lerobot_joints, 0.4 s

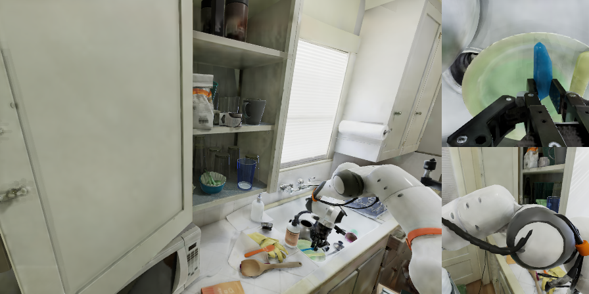R joints -45 64 -12 -90 44 140 -144, 359 -495 100, 15 22 -96, -82 57 0, 22. Camera 225 563 943, 64 -72 -26, -74 -67 5
{"j1.pos": -45.5, "j2.pos": 63.5, "j3.pos": -12.1, "j4.pos": -90.5, "j5.pos": 43.8, "j6.pos": 139.7, "j7.pos": -144.5, "grip.pos": 25}

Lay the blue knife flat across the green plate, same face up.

{"j1.pos": -45.5, "j2.pos": 63.5, "j3.pos": -12.1, "j4.pos": -90.5, "j5.pos": 43.8, "j6.pos": 139.7, "j7.pos": -144.5, "grip.pos": 38}
